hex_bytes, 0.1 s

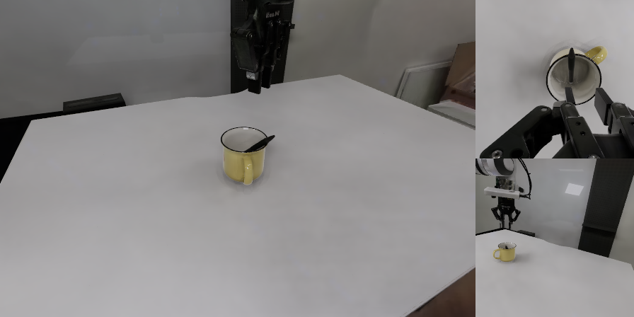R 40 137 389, 0 100 1, -56 1 -83, 29. Camera 341, 1 61 80, 100 -2 0

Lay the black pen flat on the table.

7EB8068318078027FFAE2
